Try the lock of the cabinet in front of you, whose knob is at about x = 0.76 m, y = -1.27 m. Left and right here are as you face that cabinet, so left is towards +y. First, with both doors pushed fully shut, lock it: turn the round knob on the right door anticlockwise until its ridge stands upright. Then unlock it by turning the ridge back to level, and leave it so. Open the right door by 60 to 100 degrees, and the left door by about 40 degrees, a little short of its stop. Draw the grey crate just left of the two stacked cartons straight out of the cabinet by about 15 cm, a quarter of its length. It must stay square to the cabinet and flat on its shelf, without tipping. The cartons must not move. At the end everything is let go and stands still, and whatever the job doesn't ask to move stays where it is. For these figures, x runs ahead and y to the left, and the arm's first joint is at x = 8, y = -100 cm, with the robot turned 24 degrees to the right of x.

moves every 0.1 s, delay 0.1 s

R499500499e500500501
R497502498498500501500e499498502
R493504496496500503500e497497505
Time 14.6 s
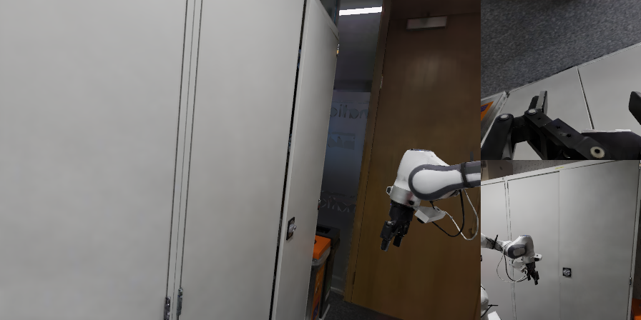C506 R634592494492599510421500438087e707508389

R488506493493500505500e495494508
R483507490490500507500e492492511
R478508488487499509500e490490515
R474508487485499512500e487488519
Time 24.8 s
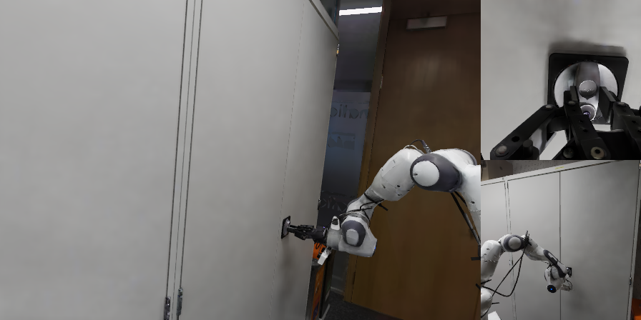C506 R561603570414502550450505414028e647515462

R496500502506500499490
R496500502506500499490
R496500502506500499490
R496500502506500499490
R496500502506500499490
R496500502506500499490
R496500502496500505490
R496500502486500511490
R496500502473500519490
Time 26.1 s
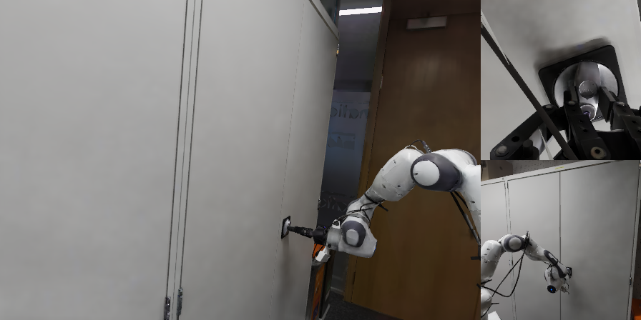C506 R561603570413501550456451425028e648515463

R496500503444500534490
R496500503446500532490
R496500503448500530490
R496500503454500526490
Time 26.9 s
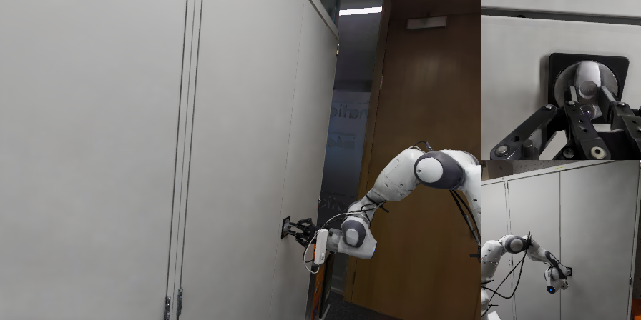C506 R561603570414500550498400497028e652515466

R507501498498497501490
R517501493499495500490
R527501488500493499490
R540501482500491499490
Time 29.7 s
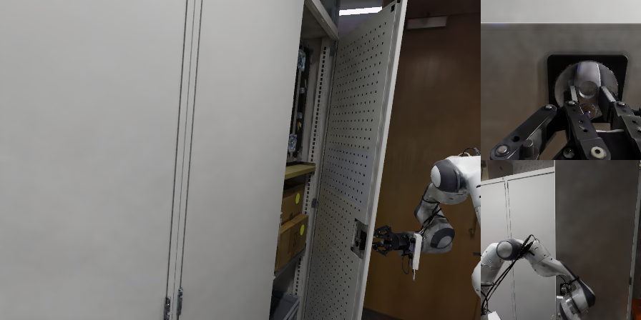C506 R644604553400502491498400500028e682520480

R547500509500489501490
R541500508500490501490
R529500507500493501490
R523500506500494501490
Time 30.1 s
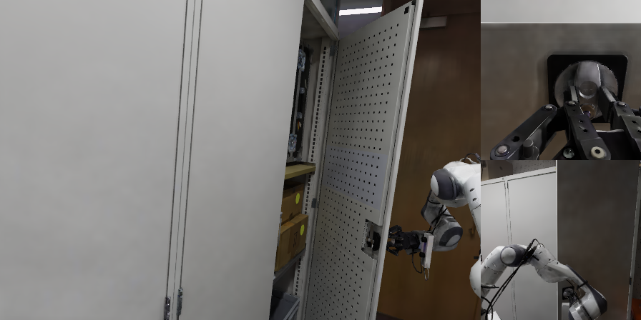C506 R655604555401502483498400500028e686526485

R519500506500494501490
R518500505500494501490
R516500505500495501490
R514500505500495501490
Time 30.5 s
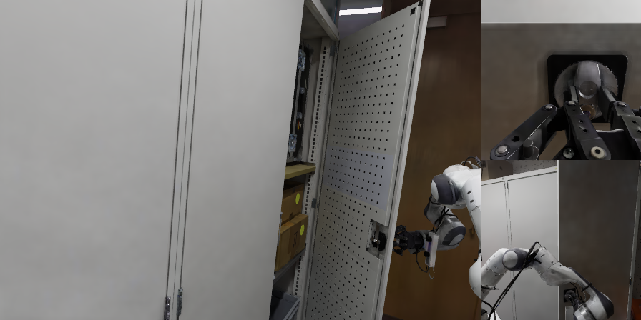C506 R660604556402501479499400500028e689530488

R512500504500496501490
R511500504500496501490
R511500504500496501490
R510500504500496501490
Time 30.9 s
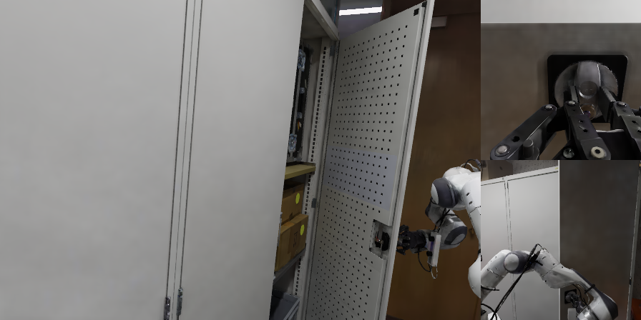C506 R664604557403501477499400500028e691533490

R507500503500497501490
R504500502
R502500502
hold
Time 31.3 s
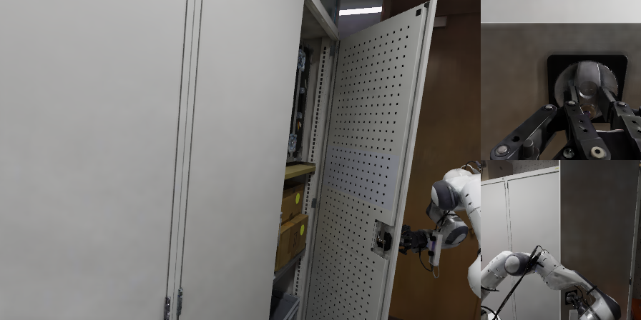C506 R666604557403501475499400500028e692535491

hold
hold
hold
R500500501500499501514
R500500501500499501514
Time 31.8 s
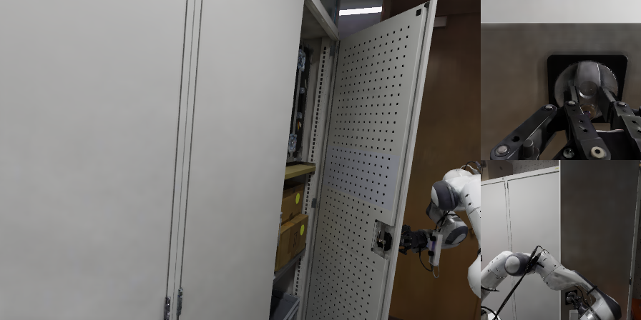C506 R666604557403501475499400500028e692535491

R500500501500499501514
R500498500500499501508
R500497499
R500495498
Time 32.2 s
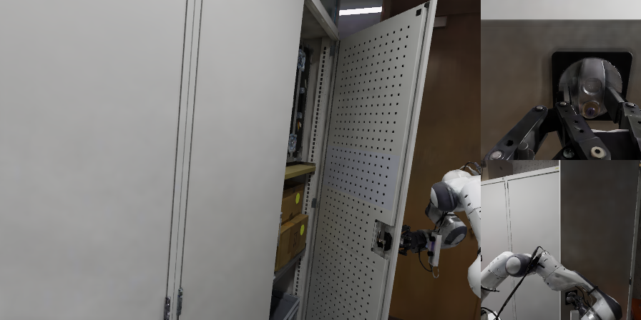C506 R666605558403502474498400500041e692536492

R500494497
R500495497
R500496497
R500497498
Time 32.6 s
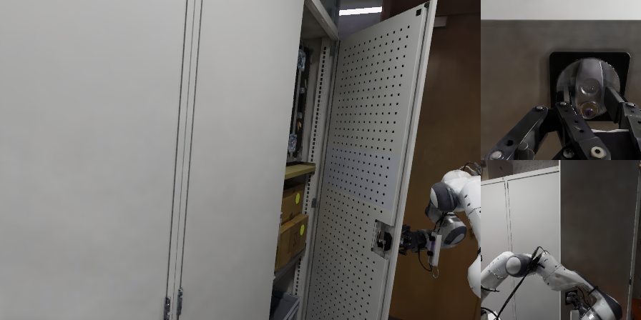C506 R666604558404501474499400500041e692536492

R501498499
R508499501499502500500
R515499503500504500500
R524500495500510500500
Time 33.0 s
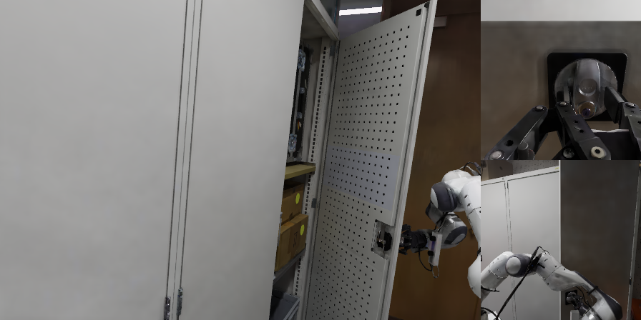C506 R667604558403501475499400500041e693536492

R531500486500515501500
R528499471500519501500
R520497459501521501500
R510495458502520501500
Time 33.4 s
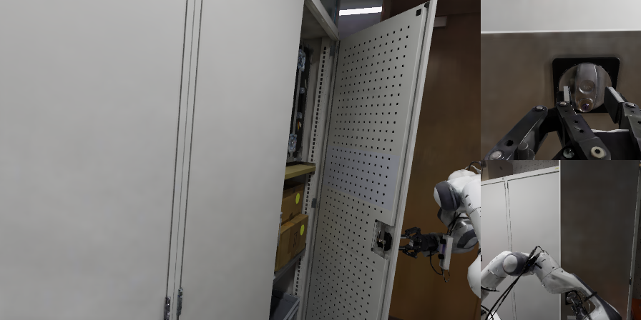C506 R677605554401500487499400502041e694532489

R503494454502520500500
R499494450502520499500
R497496452502518498500
R495496448502519498500
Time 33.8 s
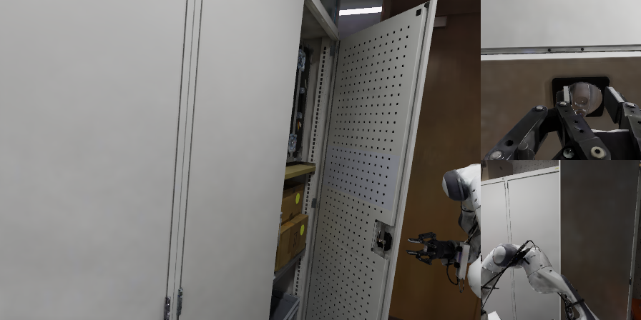C506 R681604544400499504501400502041e695523481

R494496446502520498500
R492497452502517498500
R478496461502518498500
R465497470502519497500
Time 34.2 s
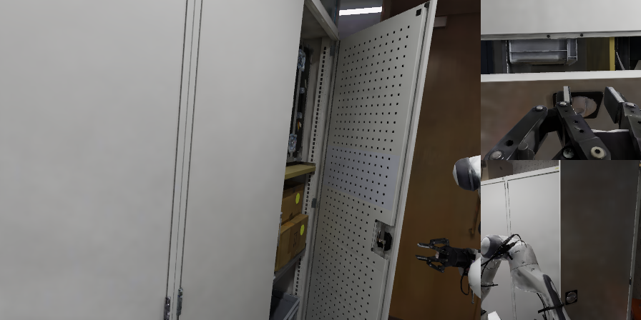C506 R683604533403499523502400503041e694513470

R451497484502518497500
R443495493503517498500
R441494499503516498500
R442495501502515498500
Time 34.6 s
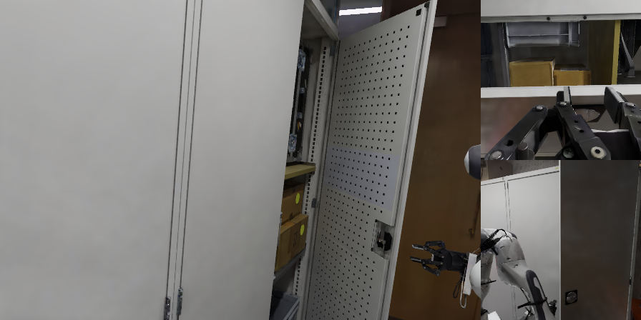C506 R671604531409499542502400502041e692504455

R444496501501514497500
R445497501501514497500
R457497503502512497500
R468498505502511497500
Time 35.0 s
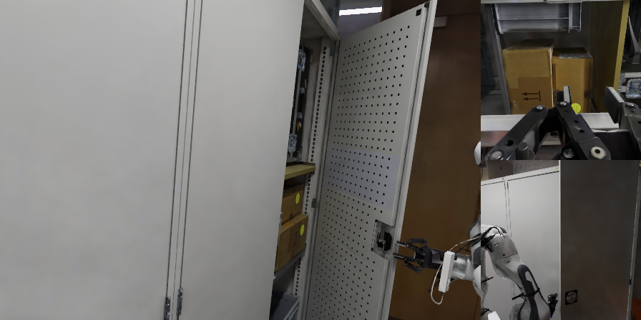C506 R657603535416499555502400502041e689500445

R488499506502507497500
R503501506501504496500
R513502506501502496500
R519503508501501496500
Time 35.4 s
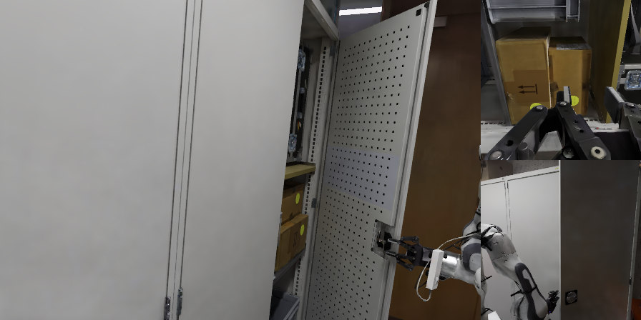C506 R655602537420498560503400501041e689499442

R522504509501499496500
R523506509500498496500
R529507509499495497500
R539507512499495497500
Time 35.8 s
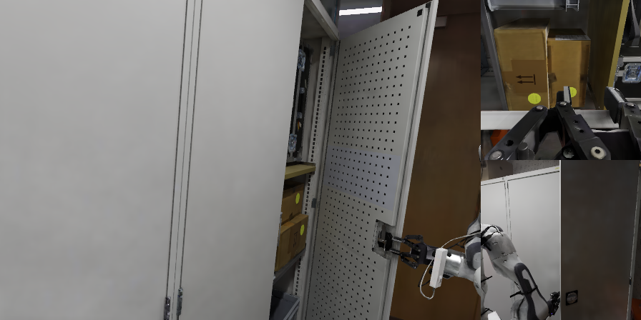C506 R661601540421498562502400499041e689500444

R532507509499495497500
R534508510499494497500
R534509509499493498500
R532509508498492498500
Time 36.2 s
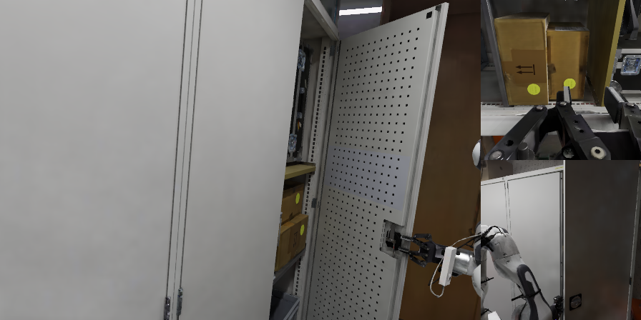C506 R672600545421498561502400499041e690502449

R536511509498492498500
R538512511498492497500
R535512510498492497500
R536512512498492497500
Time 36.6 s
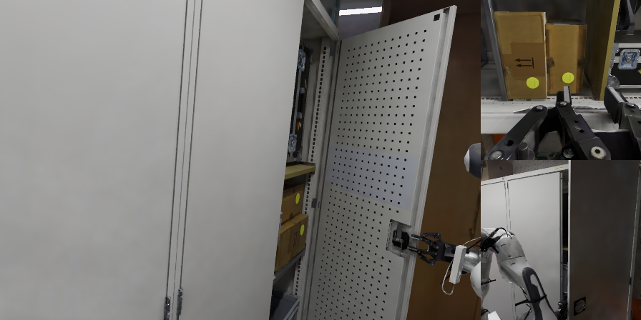C506 R685600549419498558502400499041e692506459

R538512515498492497500
R535511514498492497500
R536511516498492497500
R537511517498492498500
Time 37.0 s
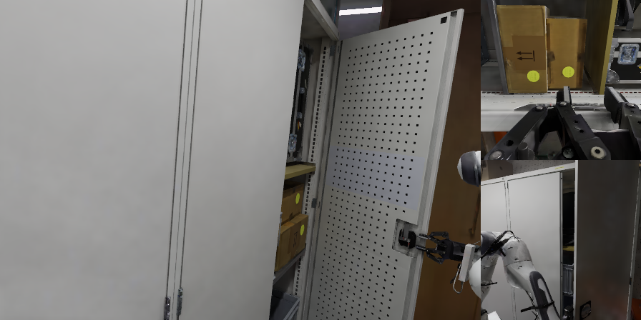C506 R697600555417498556501400498041e694511468

R533512515498492498500
R530512514498492498500
R525512513498493498500
R520511511498493498500
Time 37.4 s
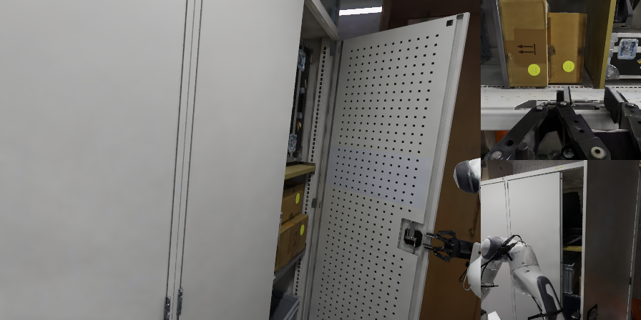C506 R706600560416498554501400499041e697517474

R516510510498494498500
R512509508498495499500
R508508504498495499500
R506508503499496499500
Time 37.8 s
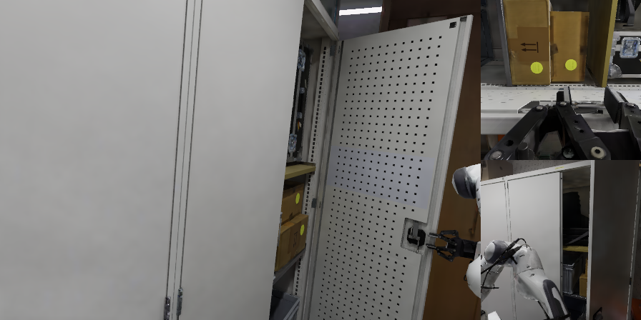C506 R711601563414500552500400500041e699521478

R506507503499496499500
R506506503499497500500
R507506503499497500500
R508506504499497500500
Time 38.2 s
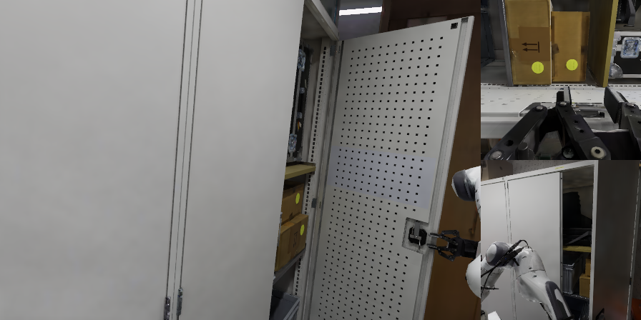C506 R714602565414500550500400500041e701523480

R506506503
R503506502
R501505500
R499505499
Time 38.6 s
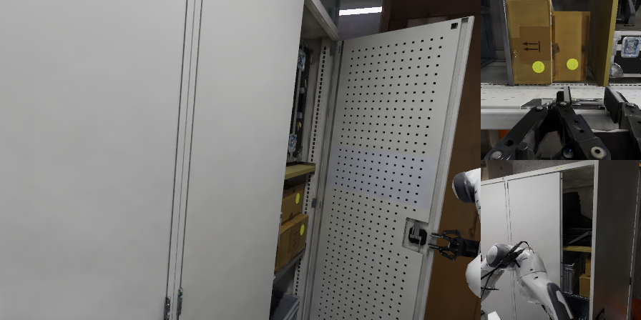C506 R715602566413500550500400500041e702525481

R499504499
R500503498
R500502498
R500501497
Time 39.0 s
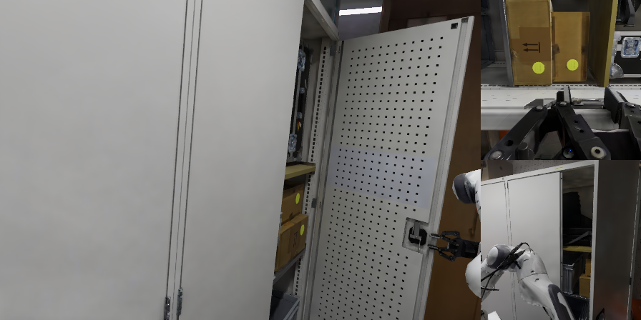C506 R715603566413500549500400500041e703525481

R499500498
R499500498
hold
hold
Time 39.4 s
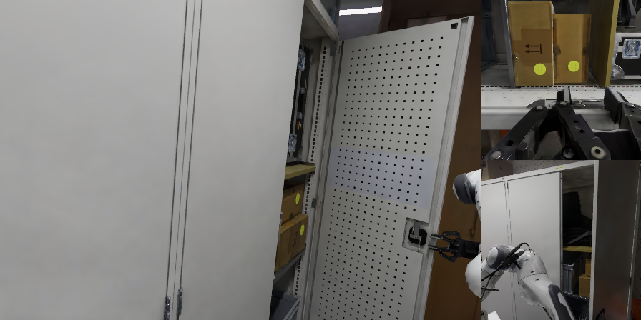C506 R715603565412501548500400501041e703526481

hold
R495498494501500500460
R491497488501500500460
R482495477501500500461
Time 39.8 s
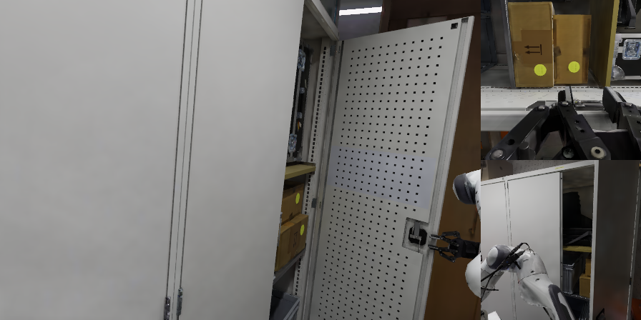C506 R715603565412501548500400501034e703525481

R474492468501501500470
R474490470501502499479
R467487471501502499488
R461486473
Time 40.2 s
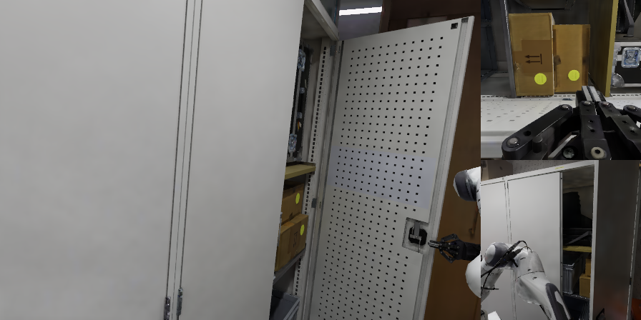C506 R709603557411500545501400502000e701521478

R455487474501502498500
R464490480501503498500
R462490481501502498500
R460490481501502498500
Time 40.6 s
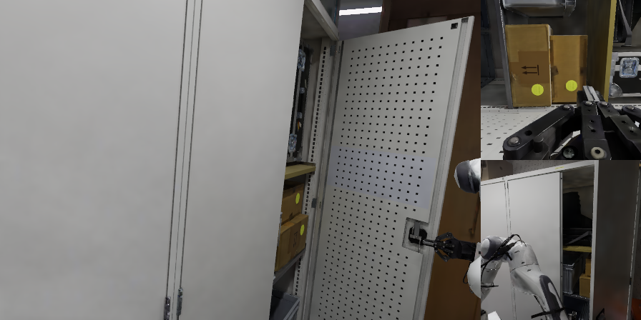C506 R700600552410500544501400502000e697515472

R454490480
R463491484
R460490484501502499500
R459489484501501499500
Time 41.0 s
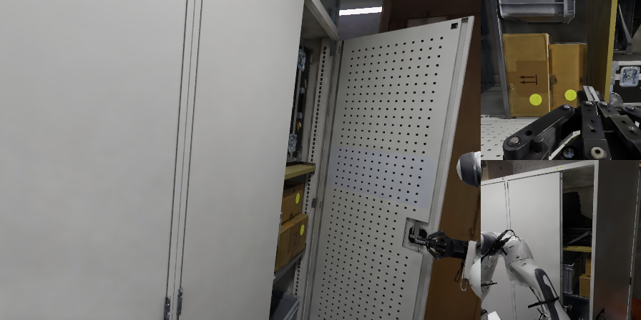C506 R689598549410500543501400502000e693510466

R454489483
R463491485
R460491486501501499500
R458490488501500499500
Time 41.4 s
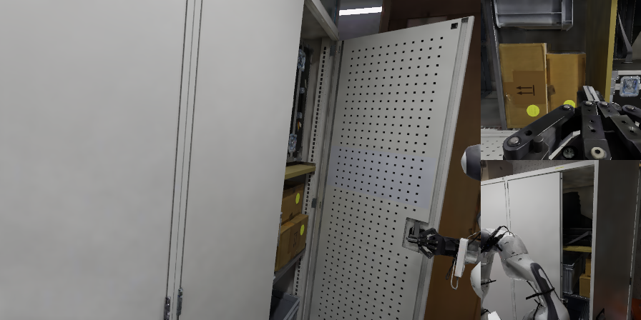C506 R677595545409500541501400501000e690505457

R453490488501499499500
R461492491
R460491493501500499500
R459490496501500500500
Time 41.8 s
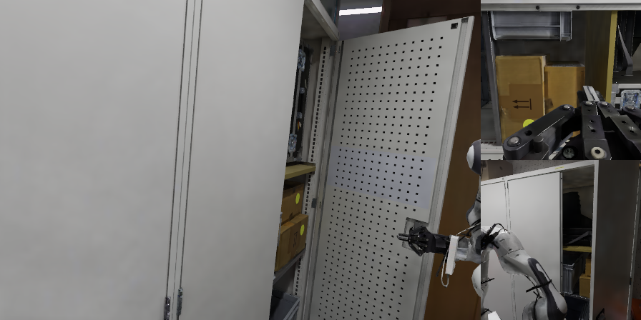C506 R665593543407501537499400501000e689502451

R454489498500499500500
R463491499
R461491502499499501500
R460490503499499501500
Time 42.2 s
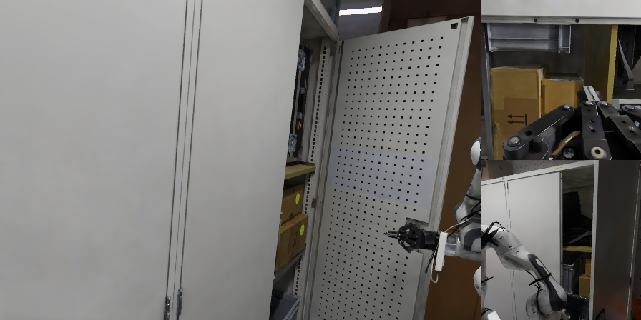C506 R653591542405501531499400499000e687501448

R455490505499498501500
R464492505
R463492507498498501500
R462491510498497500500
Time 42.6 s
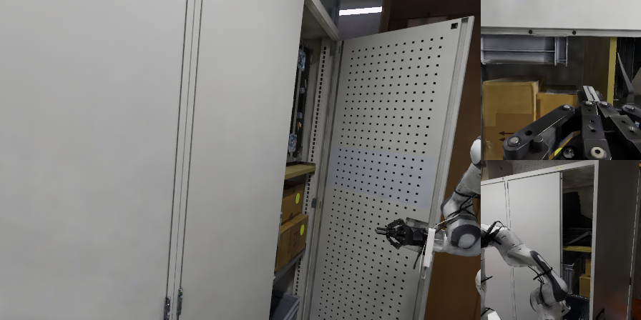C506 R643589542404500526499400499000e686500447

R457489513498495500500
R465492513498497500500
R463494515498496500500
R462496516498496500500
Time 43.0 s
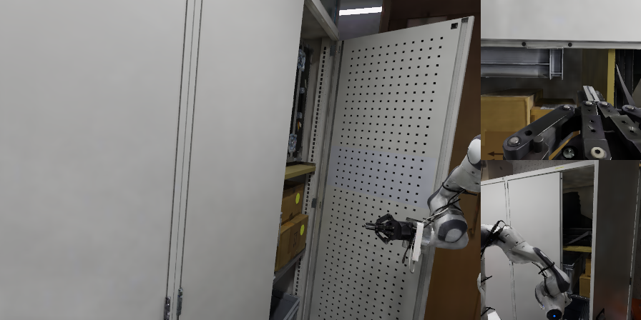C506 R630584543402500518500400499000e683500447

R457497519498494500500
R464500517498496500500
R462500519498495500500
R461499520498494500500
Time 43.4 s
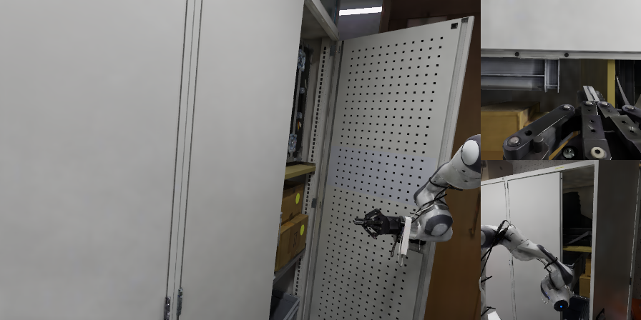C506 R621582545401500511499400498000e680501450

R456497522498493500500
R464498519498494500500
R462497520498494501500
R461497521498493501500
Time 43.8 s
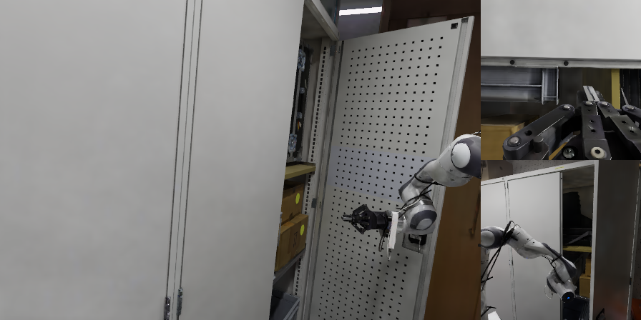C506 R610581548400502502498400498000e676503455

R457495523498491502500
R465498520498493502500
R462498521498493501500
R460498522498492501500
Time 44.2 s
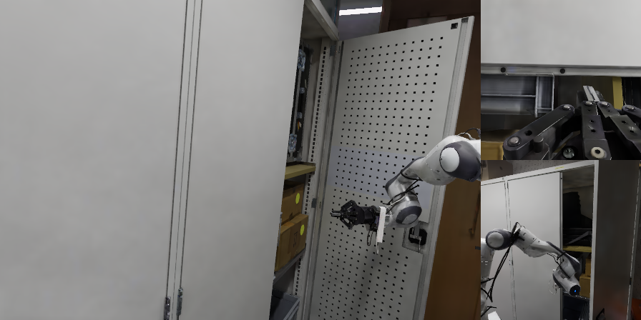C506 R598578552400502492498400498000e670507461

R455495524498491501500
R463497521498493501500
R461498522498492501500
R460497522498491502500
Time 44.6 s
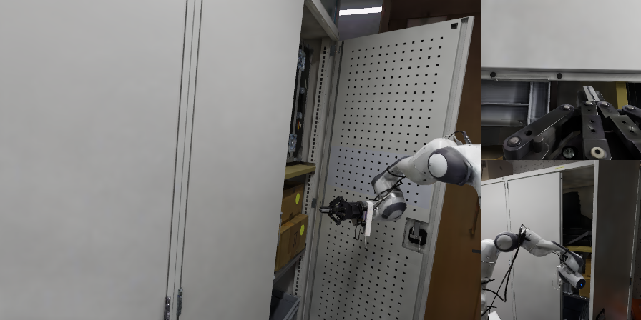C506 R587576556402502482498400498000e665512467

R455495524498490502500
R463497521498493501500
R460498521498492501500
R458497522498491501500
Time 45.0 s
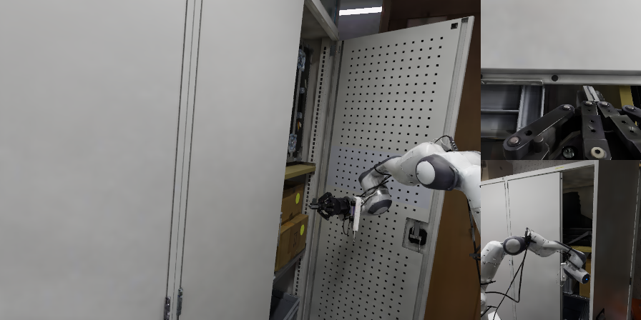C506 R578574559404502474498400499000e661517473

R453494524498490502500
R461497521498492501500
R460498521499491501500
R458497521499490501500
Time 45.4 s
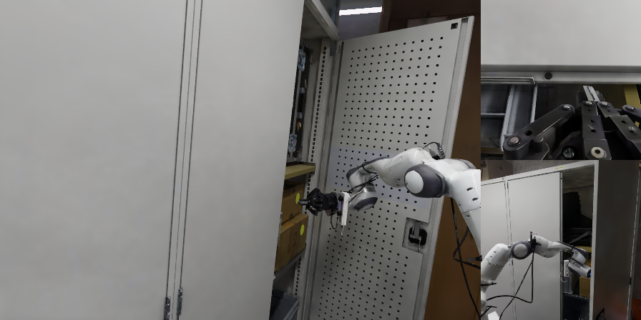C506 R567572564407502464498400499000e656527481

R454494522498489502500
R449495519498489502500
R447497515498489502500
R451499507499491502500
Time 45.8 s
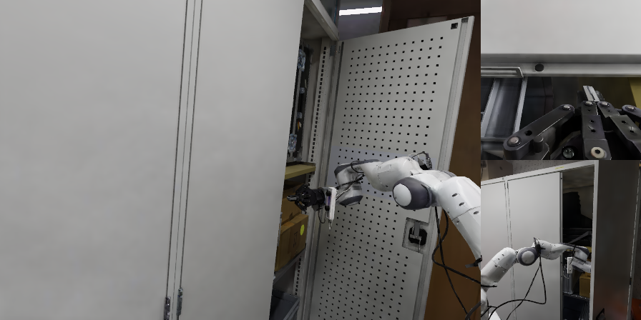C506 R556569567410503456498400499000e652537487

R457500500499493502500
R469501498499496502500
R474500495499498502500
R476500494
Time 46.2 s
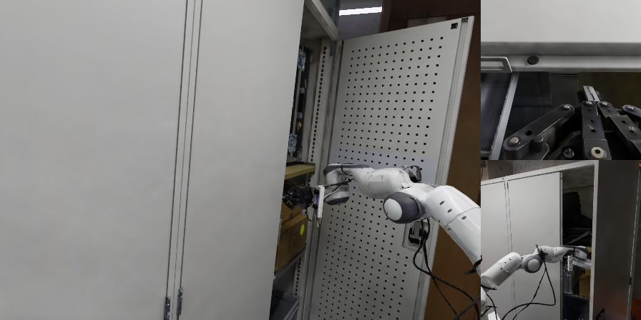C506 R545570566414502450498400498000e648549491

R477499493
R478499494
R481500497498502501500
R483500499498502501500
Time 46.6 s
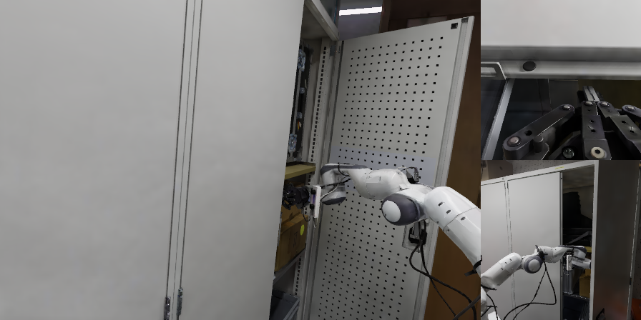C506 R541569563415502448499400498000e647550491

R483500499497503501500
R483500499497503501500
R482500498497503501500
R482500498498503501500
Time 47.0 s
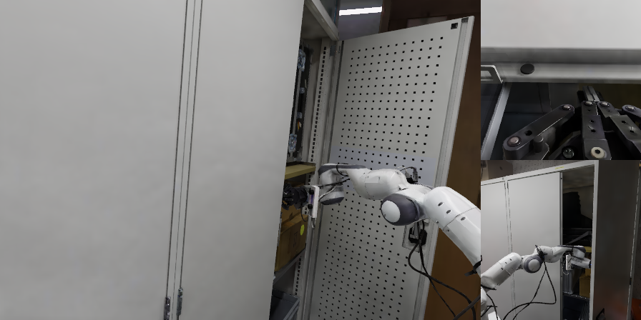C506 R539569562415503447498400498000e646550491

R485500499498503501500
R487499501498503501500
R490499502497503501500
R491499503497503502500
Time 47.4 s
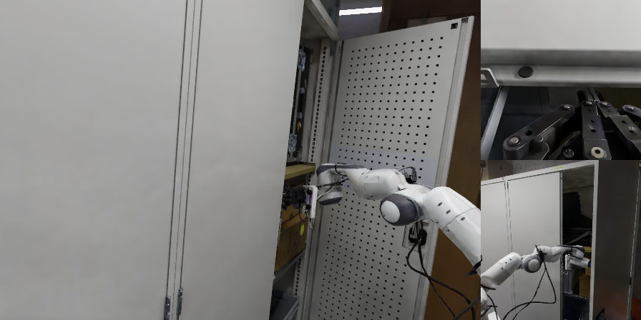C506 R537570561415503447498400498000e645550490

R491499503497503502500
R491499503498503501500
R492501502498503501500
R494502501
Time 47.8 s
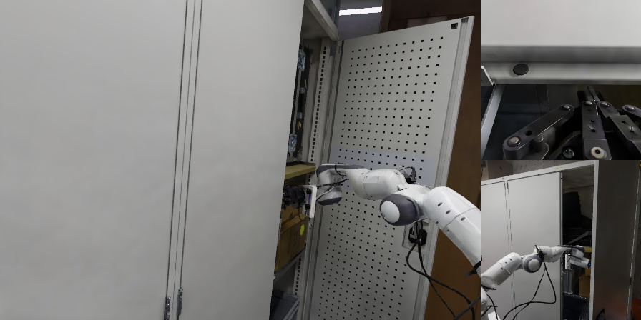C506 R536569562414501449499400499000e645550490

R497503500
R500502500
R502501500
R502500500
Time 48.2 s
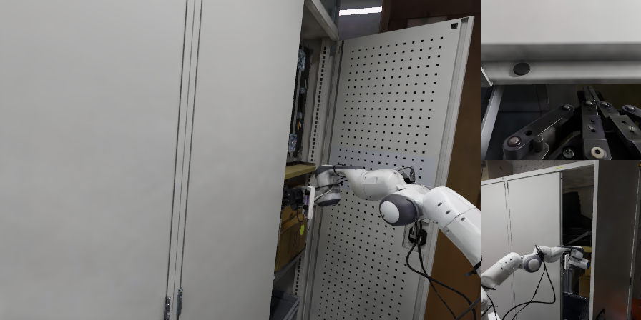C506 R535570562414500450500400501000e644550490

R502499500
R501498499
R500498498
R500498498
